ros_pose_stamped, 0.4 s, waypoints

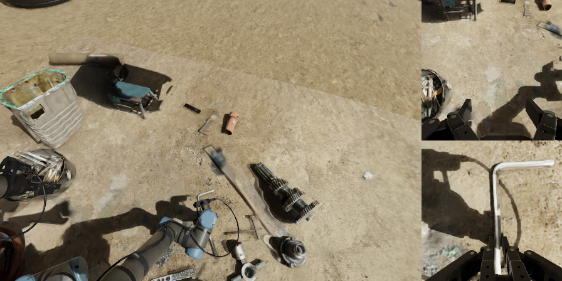R 550 -319 16, 19 15 -97, 62 -78 0, 17. L 373 266 428, 48 0 -88, -1 -100 -1, 87. Camera 328 -442 1171, 52 21 -83, 37 -93 0
right_pose: {position: {x: 0.5497, y: -0.3187, z: 0.0157}, orientation: {x: -0.938, y: -0.326, z: -0.115, w: 0.039}}
right_gripper: {position: 0.0165}
left_pose: {position: {x: 0.3732, y: 0.2659, z: 0.4277}, orientation: {x: -0.969, y: 0.008, z: -0.248, w: 0.003}}
left_gripper: {position: 0.0875}

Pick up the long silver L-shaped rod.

right_pose: {position: {x: 0.5493, y: -0.3182, z: 0.0360}, orientation: {x: -0.937, y: -0.326, z: -0.117, w: 0.035}}
right_gripper: {position: 0.0003}
